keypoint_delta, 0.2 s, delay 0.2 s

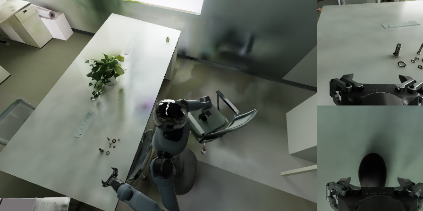R 552 1726 866, 15 98 8, -82 17 -54, 103. L -409 1315 167, -65 61 45, 55 -3 83, 103. Camera 1448, 0 86 52, 100 0 0

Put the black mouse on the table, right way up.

R501504504497500499504499504
